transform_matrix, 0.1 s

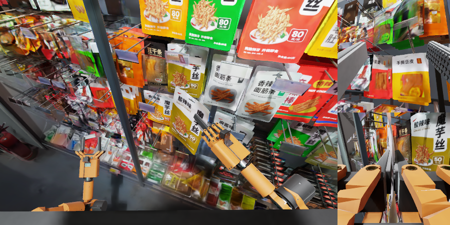R 437 -111 344, 81 57 15, 58 -81 -9, 2. L 537 384 91, 81 1 59, 1 -100 0, 72. Base. Camera 53 -1 763, 70 -1 -71, -1 -100 0
right matrix: -0.074 0.584 0.809 0.437 -0.158 -0.807 0.568 -0.111 0.985 -0.086 0.152 0.344; gripper: 0.002
left matrix: -0.585 0.008 0.811 0.537 -0.004 -1.000 0.007 0.384 0.811 0.001 0.585 0.091; gripper: 0.072
base: 0.000 0.000 0.000

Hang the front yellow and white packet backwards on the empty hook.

right matrix: -0.076 0.536 0.841 0.422 -0.128 -0.841 0.525 -0.123 0.989 -0.068 0.133 0.331; gripper: 0.000
left matrix: -0.585 0.007 0.811 0.537 -0.004 -1.000 0.006 0.384 0.811 0.000 0.585 0.091
base: 0.000 0.000 -0.001
